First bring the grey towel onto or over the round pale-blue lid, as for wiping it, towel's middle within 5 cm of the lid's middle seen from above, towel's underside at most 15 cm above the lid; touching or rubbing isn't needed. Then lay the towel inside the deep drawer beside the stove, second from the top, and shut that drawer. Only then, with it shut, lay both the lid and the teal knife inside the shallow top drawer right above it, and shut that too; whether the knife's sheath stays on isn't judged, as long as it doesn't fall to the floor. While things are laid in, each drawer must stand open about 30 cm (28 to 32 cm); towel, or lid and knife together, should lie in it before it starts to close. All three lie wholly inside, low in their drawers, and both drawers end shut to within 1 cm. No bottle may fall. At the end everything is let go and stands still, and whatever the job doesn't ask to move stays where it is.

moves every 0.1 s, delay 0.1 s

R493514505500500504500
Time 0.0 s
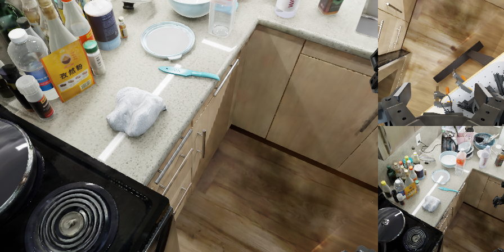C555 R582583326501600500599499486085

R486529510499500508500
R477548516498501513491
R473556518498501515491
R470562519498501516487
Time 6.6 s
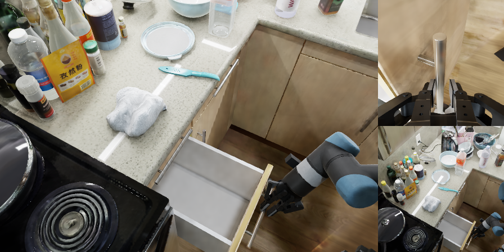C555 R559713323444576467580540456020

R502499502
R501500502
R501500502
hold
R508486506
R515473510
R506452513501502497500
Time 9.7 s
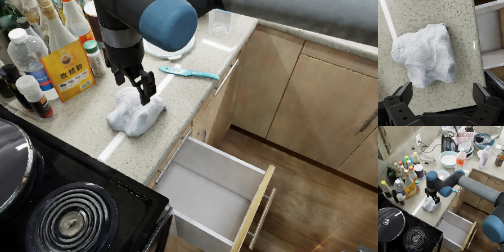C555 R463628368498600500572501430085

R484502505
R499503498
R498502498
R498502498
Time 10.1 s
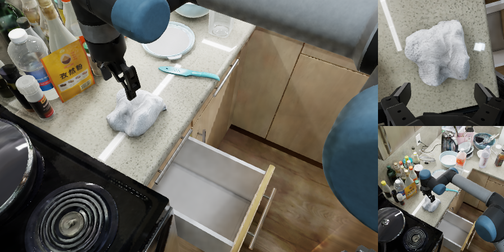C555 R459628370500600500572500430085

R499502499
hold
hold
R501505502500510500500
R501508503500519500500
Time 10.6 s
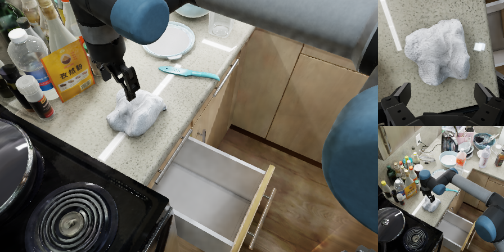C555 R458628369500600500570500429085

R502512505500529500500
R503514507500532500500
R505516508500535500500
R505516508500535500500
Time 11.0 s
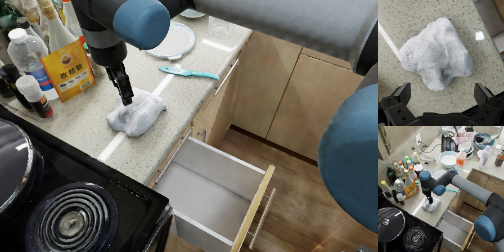C555 R459632371500600500539500408085

R505515508499534500500
R505515509499534500500
R505515509500535500500
R505515508500535500500
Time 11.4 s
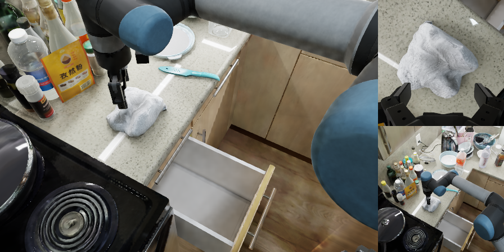C555 R460637373500600500497500400085

R505516507500535500500
R505516507500534500500
R504523507500525500500
R504528507500516500500
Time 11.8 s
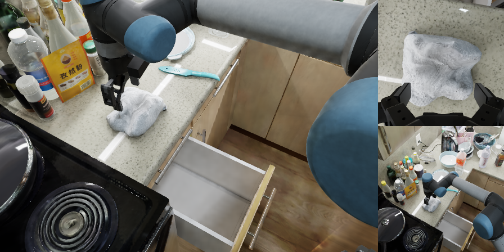C555 R461643375500600500457500410085

R503528505499506500500
R503522503
R502512502500500499495
R503506502500500499495
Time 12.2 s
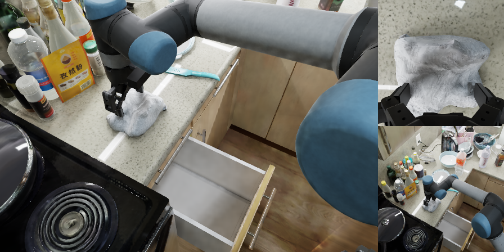C555 R461651376500600500453500412084

R502501502500500500484
R502500501500500500488
R502499501500501500477
R502498501500501500487
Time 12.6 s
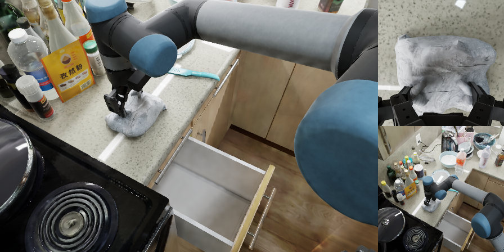C555 R461651376500600500453500412067

R501497501500500500477
R501498501500500500488
R501498501500500500476
R501499500499500500485
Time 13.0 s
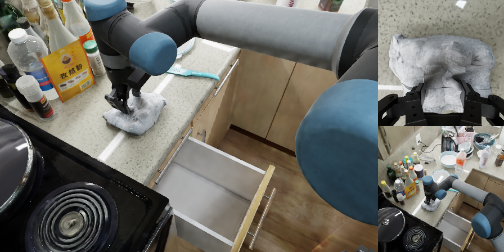C555 R461650376500600500452500412043

R501499500499500500460
R503501499499500500465
R503502499499500500465
R503500499500500500465
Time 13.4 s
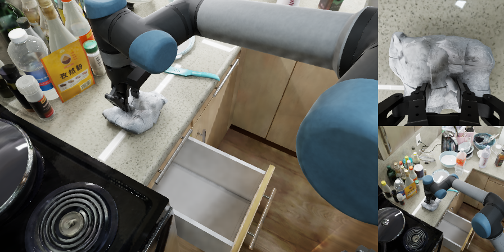C555 R461649376500600500453500412035

hold
hold
hold
hold
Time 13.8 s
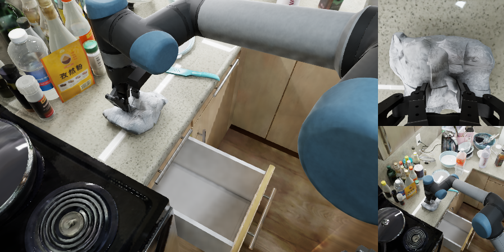C555 R461649376500600500452500412035

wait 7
R502484500
R502467501
R507453517501500501490
R511450533503500503490
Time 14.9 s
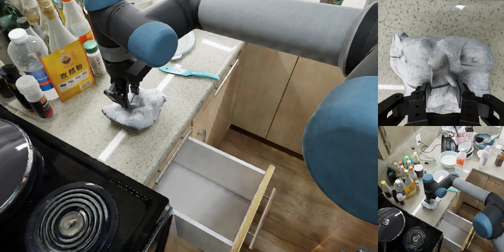C555 R462641377500600500453500412035

R518466554507500505490
R520481563510500507490
R523494570511500507490
R523496570511500507490
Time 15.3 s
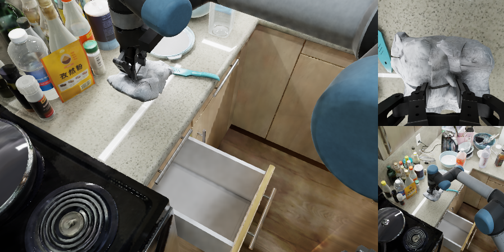C555 R468633397493599510453505412035

R523498570510500507490
R523499570510500508490
R524500570510500507490
R524500570510500507490
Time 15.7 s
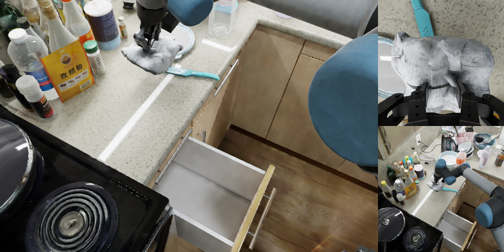C555 R475633422484596522452512413035

R523499570510500507490
R523499570510500508490
R521500563510500507490
R519500557509500506490
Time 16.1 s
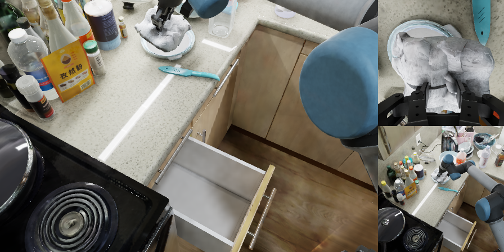C555 R483632446475591534450518415035

R512500534505500503490
R506500516
R502500502
R501499502
